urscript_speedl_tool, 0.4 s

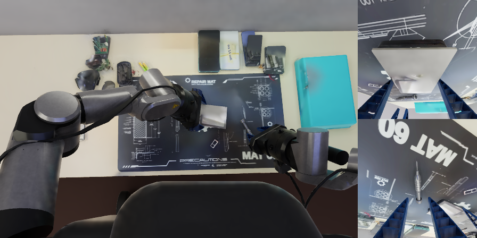R 253 846 105, -17 94 30, -88 0 -48, 36. L 87 880 171, 46 89 -5, 11 0 99, 79. Camera 898, 0 98 17, 100 0 0

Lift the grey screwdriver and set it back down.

speedl(in_tool([0.000, 0.000, 0.000, 0.00, 0.00, 0.00]), a=5) # right
rq_move(163) # right
speedl(in_tool([0.004, -0.002, 0.003, 0.02, 0.02, 0.01]), a=5) # left
rq_move(6) # left
